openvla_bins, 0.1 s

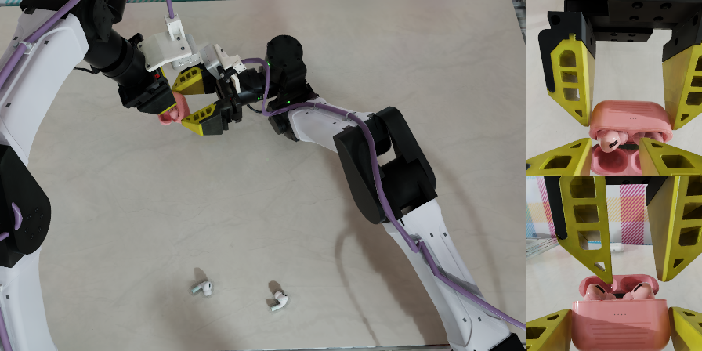R -134 -116 824, -94 30 -17, -34 -83 43, 60. L -158 -132 797, 40 27 88, 38 82 -42, 29. Camera 795, -1 -42 -91

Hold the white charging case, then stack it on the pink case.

128 128 128 128 128 128 126 124 125 122 129 128 128 78
